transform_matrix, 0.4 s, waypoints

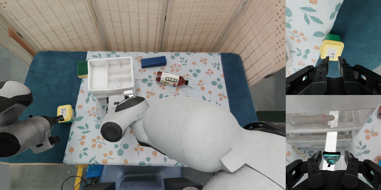R 459 51 118, 55 0 -83, 0 -100 0, 48. L 397 363 162, 45 14 -88, -30 95 0, 20. Camera 189 -43 860, 40 -2 -91, -6 -100 -1
right matrix: 0.833 -0.005 0.553 0.459 -0.005 -1.000 -0.002 0.051 0.553 -0.001 -0.833 0.118; gripper: 0.048
left matrix: -0.842 -0.300 0.448 0.397 -0.266 0.954 0.138 0.363 -0.469 -0.003 -0.883 0.162; gripper: 0.020

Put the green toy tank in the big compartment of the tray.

right matrix: 0.837 -0.014 0.547 0.463 -0.013 -1.000 -0.006 0.054 0.547 -0.002 -0.837 0.110; gripper: 0.006
left matrix: -0.842 -0.300 0.448 0.397 -0.266 0.954 0.139 0.363 -0.470 -0.002 -0.883 0.162
